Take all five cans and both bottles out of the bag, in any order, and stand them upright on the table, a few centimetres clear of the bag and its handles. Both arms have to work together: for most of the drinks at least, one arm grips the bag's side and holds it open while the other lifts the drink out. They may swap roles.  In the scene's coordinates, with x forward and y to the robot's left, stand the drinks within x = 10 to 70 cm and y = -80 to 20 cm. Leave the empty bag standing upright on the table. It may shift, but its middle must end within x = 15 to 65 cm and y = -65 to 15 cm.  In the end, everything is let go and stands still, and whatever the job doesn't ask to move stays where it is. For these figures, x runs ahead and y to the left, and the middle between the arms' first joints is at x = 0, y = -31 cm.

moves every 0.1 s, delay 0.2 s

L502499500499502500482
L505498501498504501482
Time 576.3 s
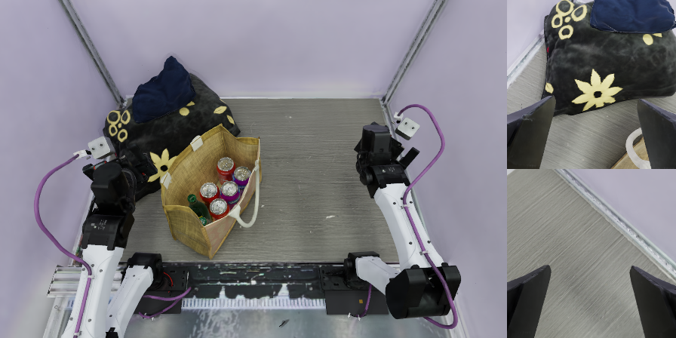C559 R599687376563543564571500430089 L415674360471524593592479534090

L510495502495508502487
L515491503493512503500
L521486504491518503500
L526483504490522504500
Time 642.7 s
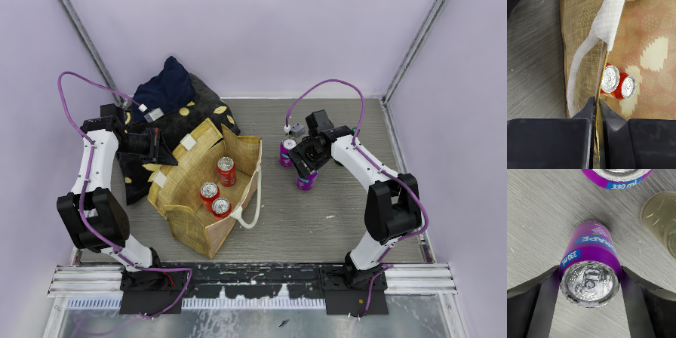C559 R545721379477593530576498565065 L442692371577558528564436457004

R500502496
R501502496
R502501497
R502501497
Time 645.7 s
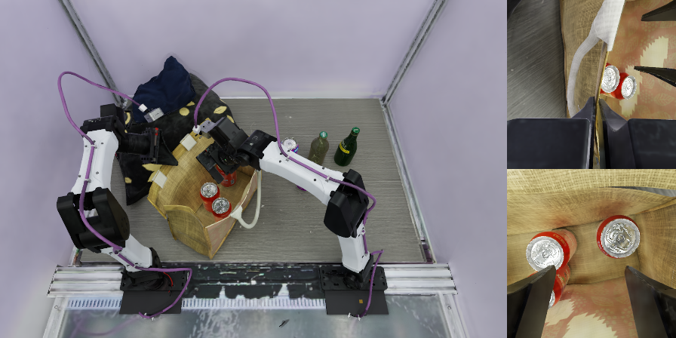C559 R474702371452578540563499578078 L442692371577558528564436457004

R495500521506501505500
R497497516505501504500
R498495515504501503500
R500495514504501502500
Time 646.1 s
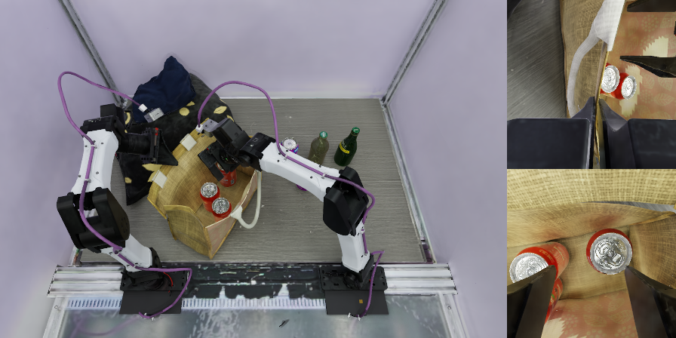C559 R473706375450575543564499577078 L442692371577558528564436457004

R501496513504501501500
R501495513504501501500
R501495512503502502500
R501496508502501501500
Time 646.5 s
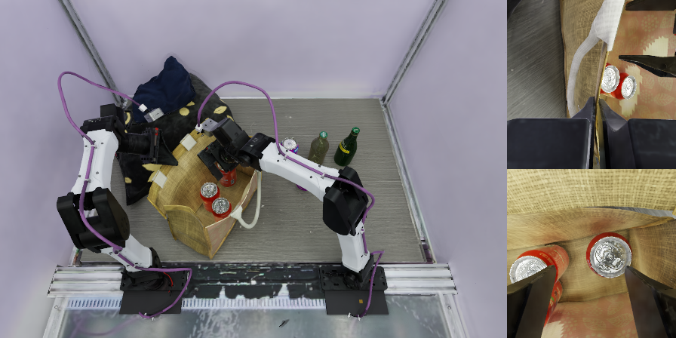C559 R473706376449574543564499577078 L442692371577558528564436457004

R500496505
R500497503
R499497501
R499497501
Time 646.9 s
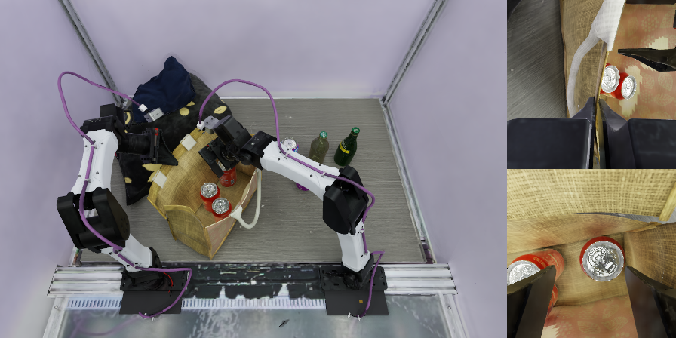C559 R473706378448573545564498577078 L442692371577558528564436457004

R499496501
R499496501
R499496501
R499497500
hold
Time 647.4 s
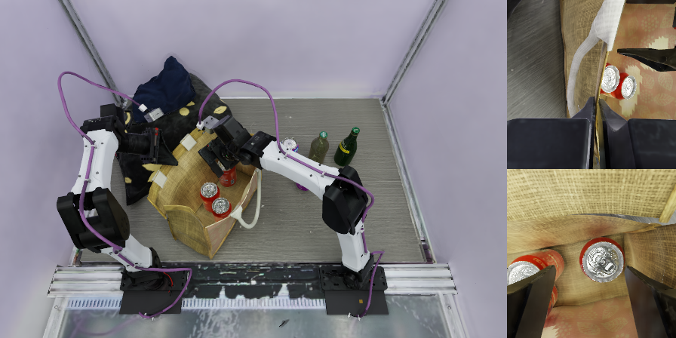C559 R473705379448573545564498577078 L442692371577558528564436457004

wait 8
R502505502
R503509505
R504518509
R505526513
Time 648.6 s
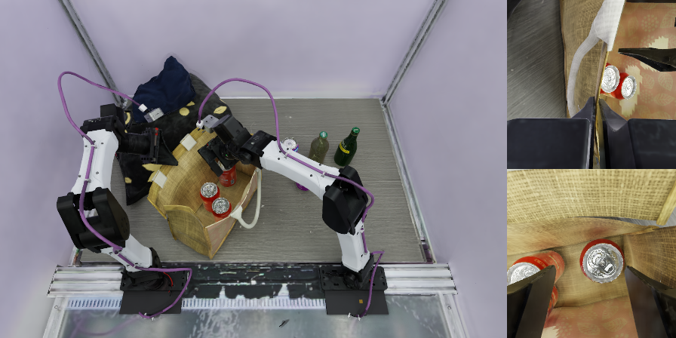C559 R472705379448572545564498577078 L442692371577558528564436457004

R505535512
R504543509500499500500
R502541505
R501536503
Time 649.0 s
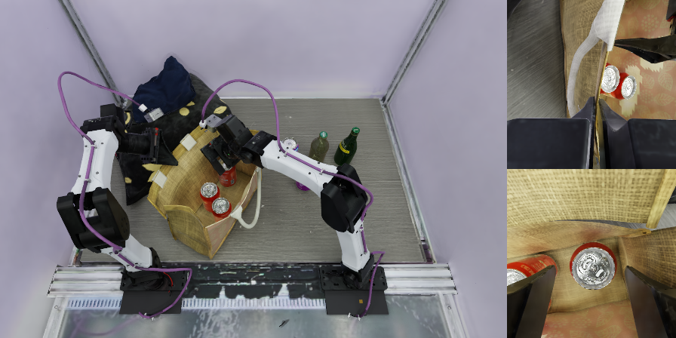C559 R474709382448572546565498576078 L442692371577558528564436457004

R500526503
R501521503
R502516503
R503514502
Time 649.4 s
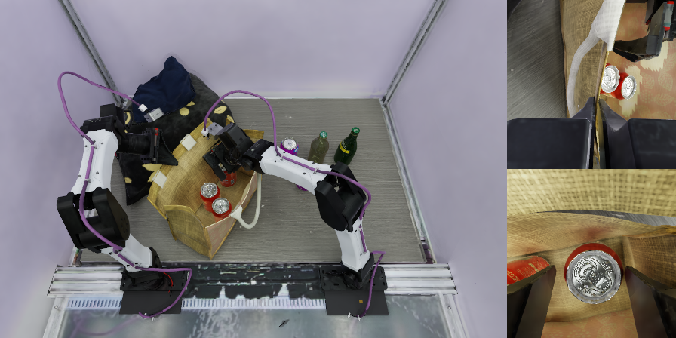C559 R473718382447572545564499577078 L442692371577558528564436457004

R504513501
R505512501
R505511501
R505507501
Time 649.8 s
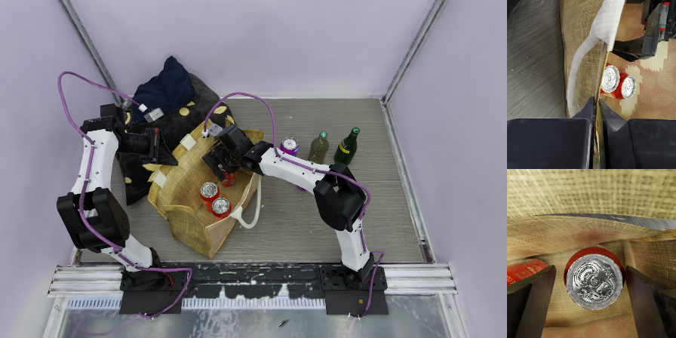C559 R473719382446571545564499577078 L442692371577558528564436457004

R504504502
R504502502
R503501502
R503501501
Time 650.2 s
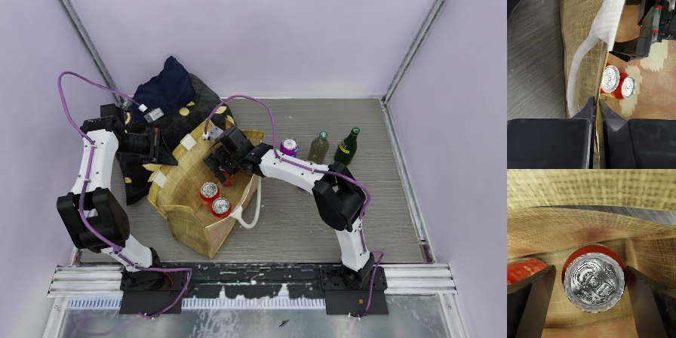C559 R473721382446571545563499577078 L442692371577558528564436457004

R503501501
R502501500
R502501500
R502501500
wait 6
R501501500500500499460
R501501500500500499460
R500500499500500500460
R499500499500500500460
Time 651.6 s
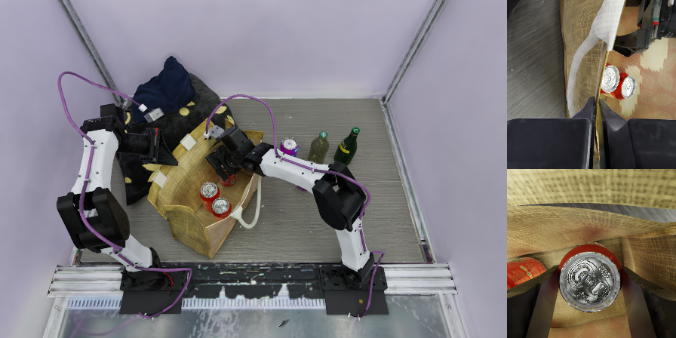C559 R474721383447572545564499577066 L442692371577558528564436457004

R499500499500500500460
R499500499500500500460
R499494499
R499489499
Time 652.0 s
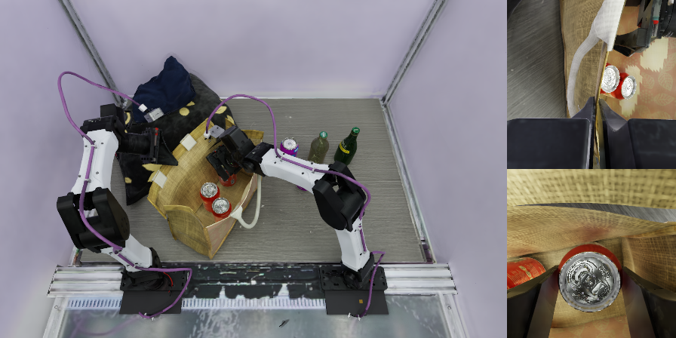C559 R474721383447572545564499577065 L442692371577558528564436457004

R499478499
R499467498
R497452493
R492437491503501504490
R486417488507502508490
R482401484510502511490
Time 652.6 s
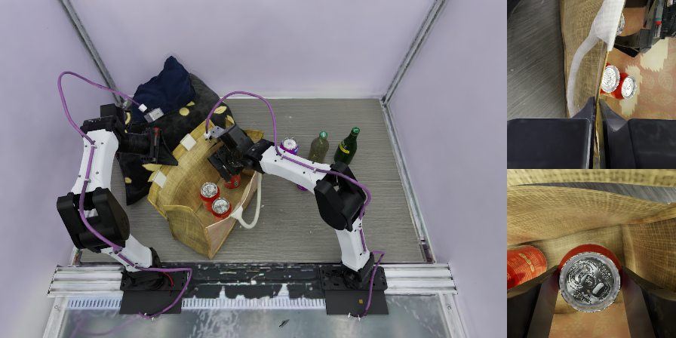C559 R478720380453578541564498577065 L442692371577558528564436457004

R485383480512503515490
R489368475513504518490
R501358475514505520490
R511353476514507522490
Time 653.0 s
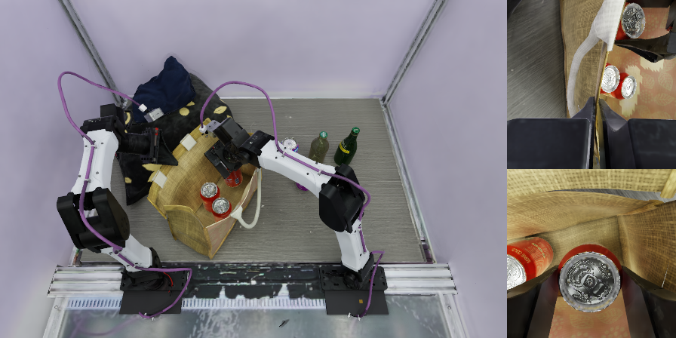C559 R478709378458579543567495574065 L442692371577558528564436457004

R523359478514507522490
R532368479513508521490
R544380481512508520490
R553387484512509519490
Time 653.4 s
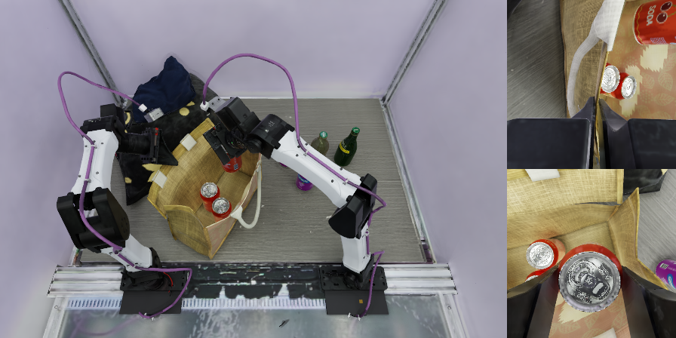C559 R481678374454571553572495569065 L442692371577558528564436457004

R567400490511511518490
R578409494512513517490
R585432496510514514490
R586450496508513512490
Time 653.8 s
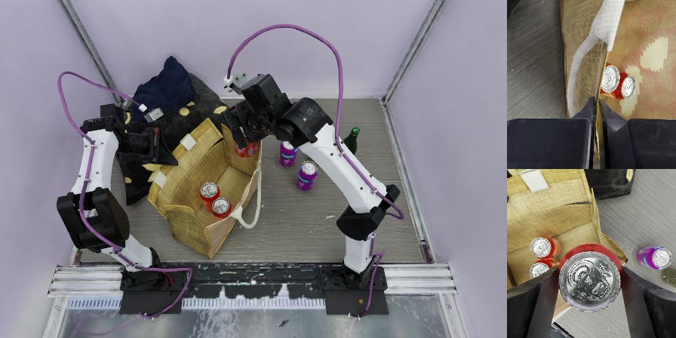C559 R497657374455565561579497561065 L442692371577558528564436457004

R580475497506512510490
R571495499504509507490
R560511503504507505490
R550514508506505505490
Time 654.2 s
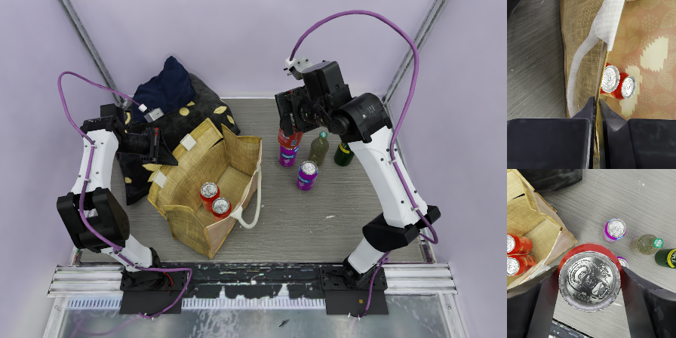C559 R529652376470566569591498541065 L442692371577558528564436457004

R543516513509504506490
R539517516512503505490
R535520518514502505490
R532523520515501504490
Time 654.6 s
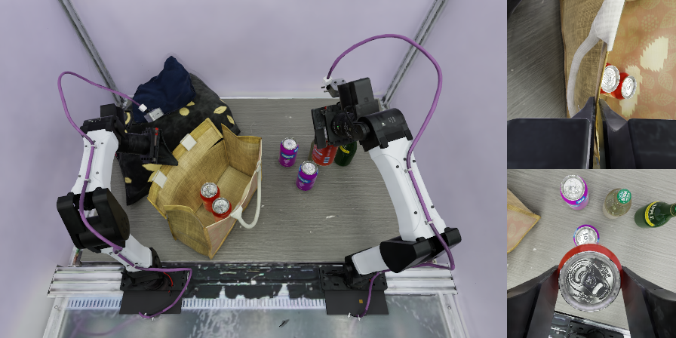C559 R553670375485576563597498525065 L442692371577558528564436457004

R525528522515501504490
R519531525516500503490
R509530526517498503490
R502527528518497503490
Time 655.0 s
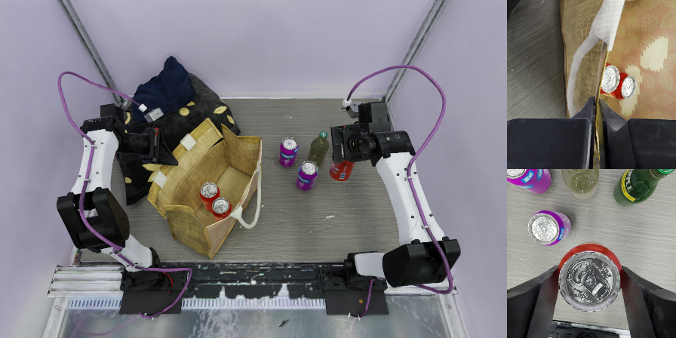C559 R569692374494581558599498514065 L442692371577558528564436457004

R496518529520497504490
R492511531521496504490
R490501531521496504490
R489495531521495504490
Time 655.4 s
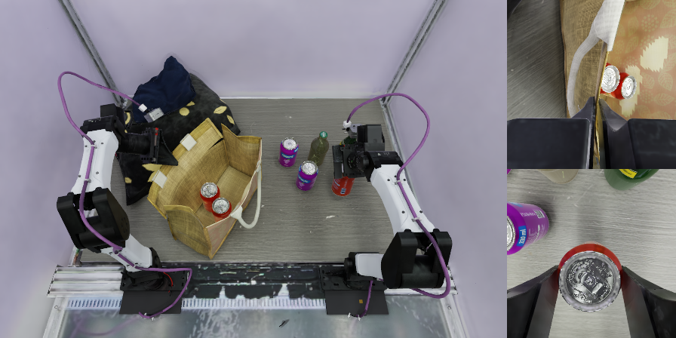C559 R574714373497584555599497510065 L442692371577558528564436457004

R488490531520495504490
R488489529519495504490
R488488527517495504490
R488492522514495503490
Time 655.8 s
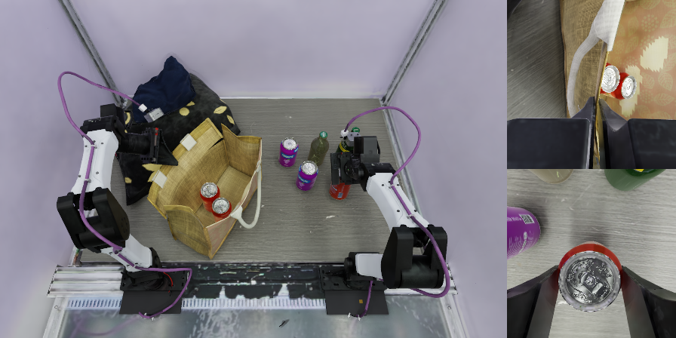C559 R575722374497581559599497510065 L442692371577558528564436457004

R488494517511495503490
R488496513509495503490
R489496510507495503490
R489496508505495503490
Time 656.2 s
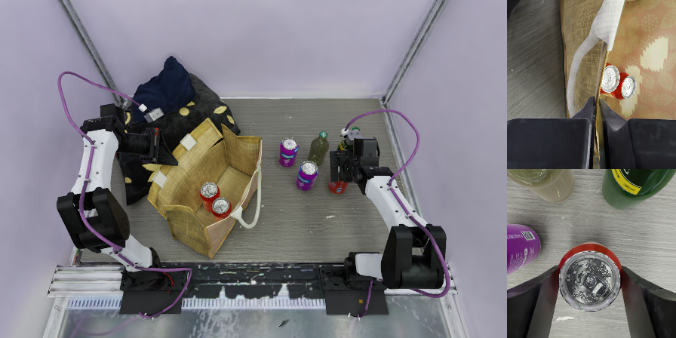C559 R575722378496576565599496510065 L442692371577558528564436457004

R489496506504495503490
R489496506504495503490
R489496506504495503490
R489496506504495503490
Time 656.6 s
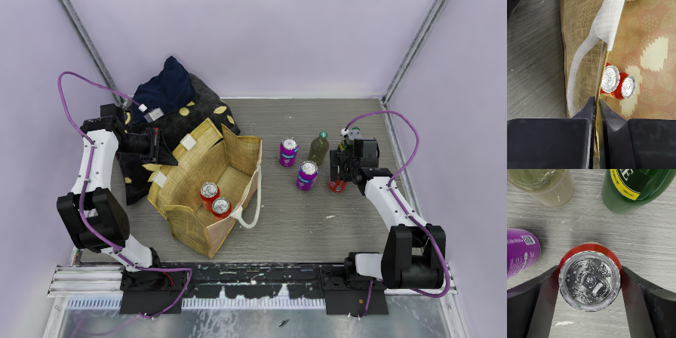C559 R575722379496574567599496510065 L442692371577558528564436457004

R489496505503495503490
R491496504503496502490
R493496503502497502490
R495496503
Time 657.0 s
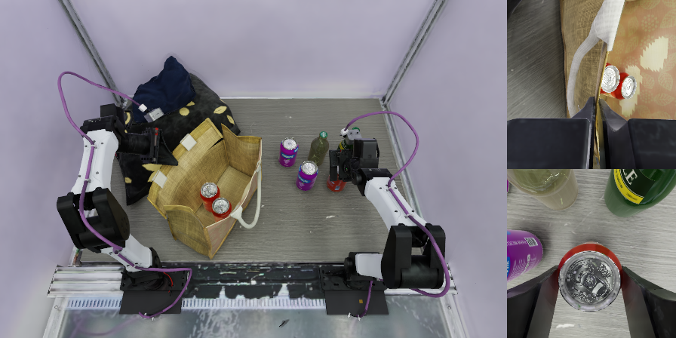C559 R574722380494573568599497511065 L442692371577558528564436457004

R496496502
R497496502
R498496502
R499496502
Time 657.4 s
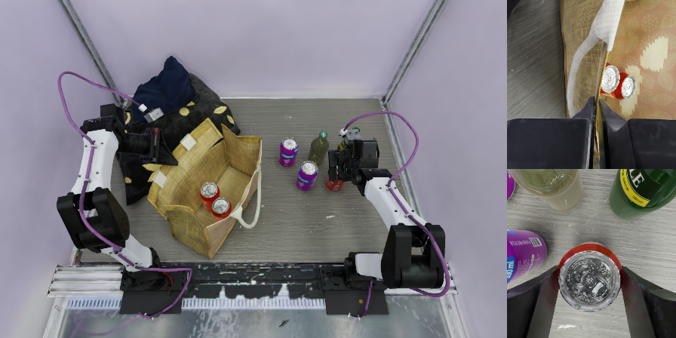C559 R573722380492573568599499513065 L442692371577558528564436457004

R500496502
R499496502
R500496502
R500496502
R501496502
R501496502
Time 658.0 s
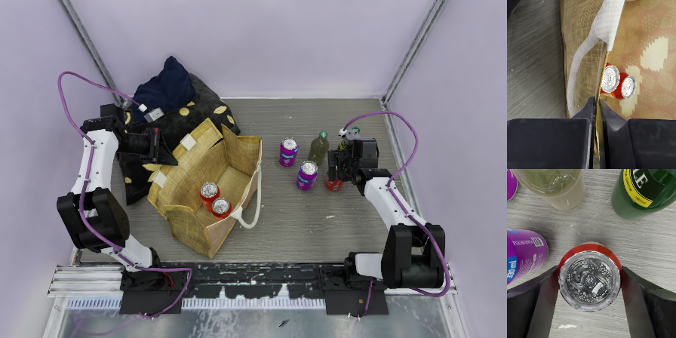C559 R572722380491573568599499514065 L442692371577558528564436457004

R501496502
R501497502
R501497502
R501497502
R501497502
R501497502501501499514
R501497502501501499514
R501497502501501499513
hold
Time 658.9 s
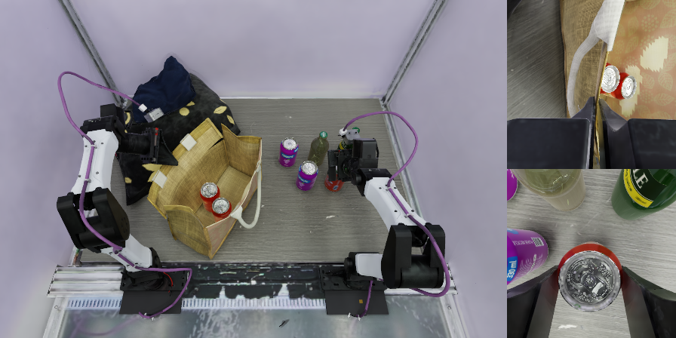C559 R572722380491572568599499514071 L442692371577558528564436457004

R502503497
R501504496
R501504496
R501497496
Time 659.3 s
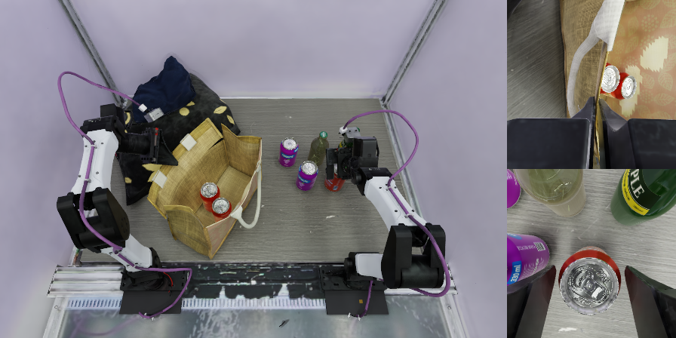C559 R572720382491571570599498514078 L442692371577558528564436457004

R501492496
R500479496
R499469497
R493458495498498500500
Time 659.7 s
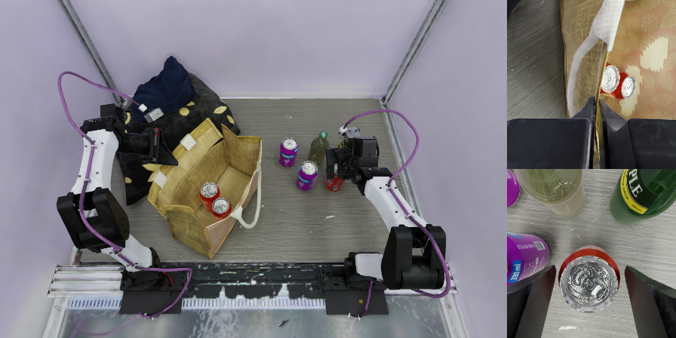C559 R572719381492571570599498514078 L442692371577558528564436457004

R487453491496497500500
R474450485494493500500
R465449480492491499500
R454452475490489498500
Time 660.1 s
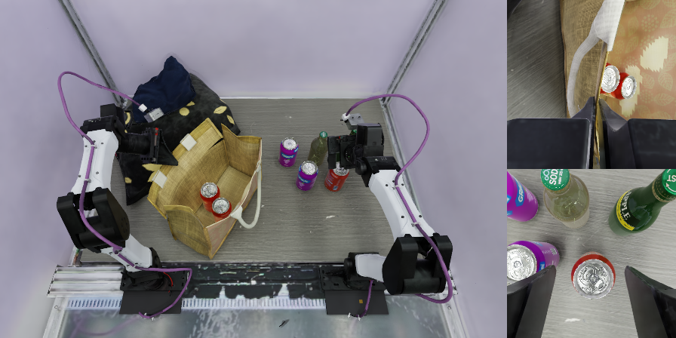C559 R569703384490568573599497516078 L442692371577558528564436457004

R448457472488488497500
R443468471486487496500
R442477471484487495500
R441484470484487493500
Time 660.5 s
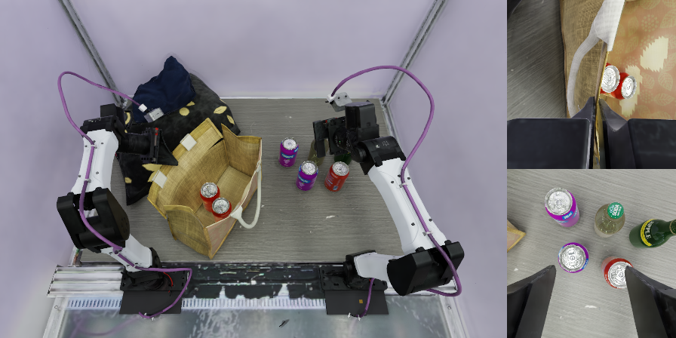C559 R552680380479566572595496531078 L442692371577558528564436457004

R439485470486487492500
R437492468487486491500
R436497467487486491500
R436508467487486489500
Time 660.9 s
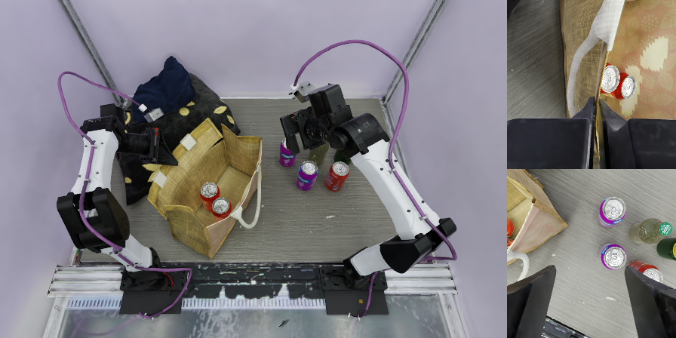C559 R528667373467571562587497550078 L442692371577558528564436457004

R436516467488486488500
R438531467487486486500
R440540466487486485500
R448553469487487484500
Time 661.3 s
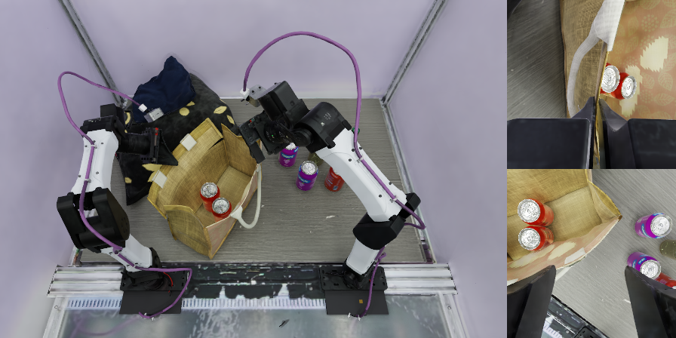C559 R503664363459576550575496566078 L442692371577558528564436457004

R454563470486488483500
R466568474486490483500
R471567477486492484500
R479562481487494486500
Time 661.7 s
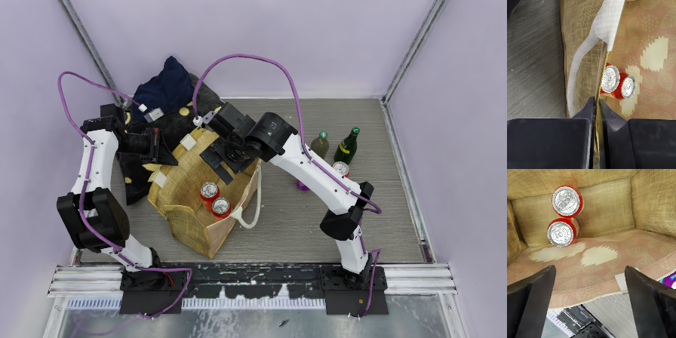C559 R484677353462585536562495578078 L442692371577558528564436457004

R485559483488495487500
R490552486489496489500
R494549489490497490500
R496542492492498492500
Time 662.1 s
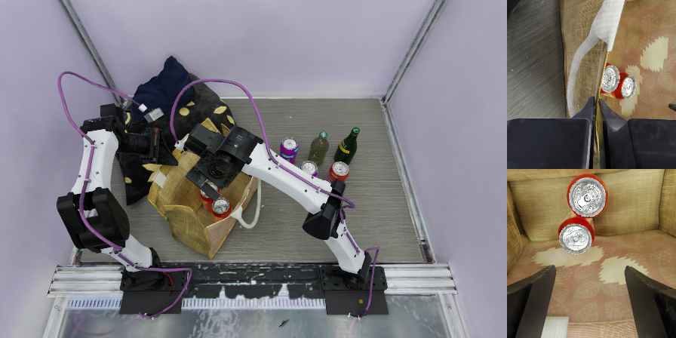C559 R477692348470592525556495583078 L442692371577558528564436457004

R497537493493499493500
R499528494494499494500
R500522494495499495500
R502520495495499495500
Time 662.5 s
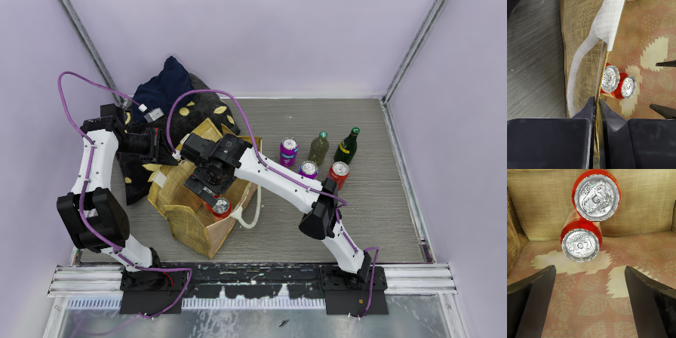C559 R475700347474594521555496584078 L442692371577558528564436457004

R503519495495500495500
R504519495495500495500
R504519494495500494500
R504517495496500495500
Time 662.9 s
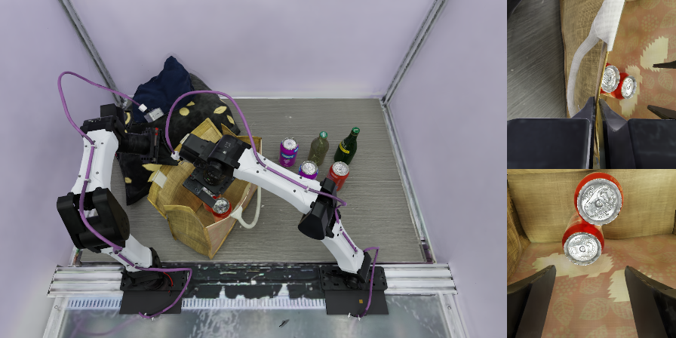C559 R474701347473594521554497584078 L442692371577558528564436457004

R503512497497500496500
R503506497498500498500
R502500498
R502498499
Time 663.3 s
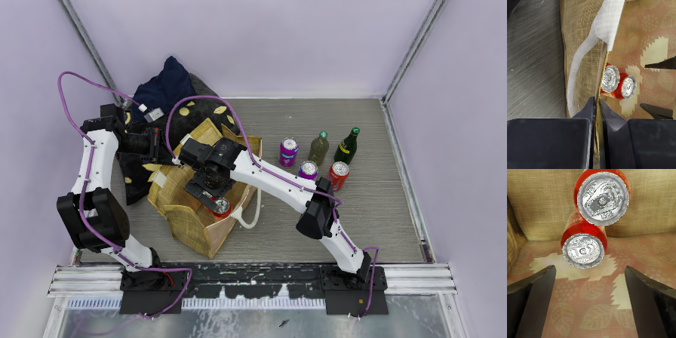C559 R475705346477596517554498584078 L442692371577558528564436457004

R502498500
R501496500
R501497500
R501497500
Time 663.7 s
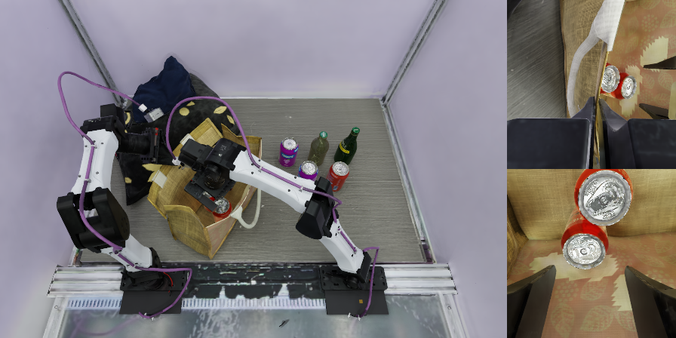C559 R475706345478596516554498584078 L442692371577558528564436457004

R501497500
R501497500
R501497500
R501497500
R501497500
R501497500
R501497500
R501497500
R501497500
R501497500
R499502499500500499500
R498506498
R496516496499499498500
R493524495498499497500
R491530496
R489533499
R490535501
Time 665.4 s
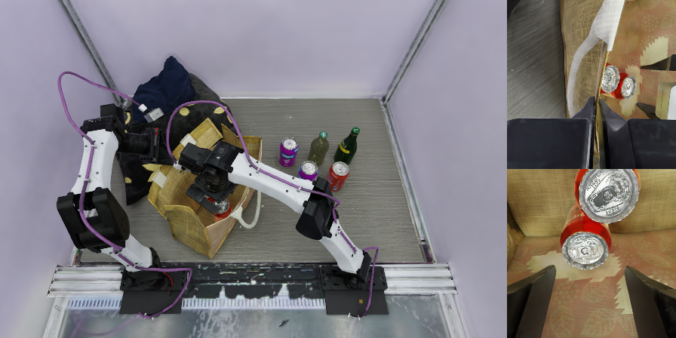C559 R476709343481597515554498584078 L442692371577558528564436457004

R490528503
R488516504502500505500
R488509505503500506500
R489502504502500506500
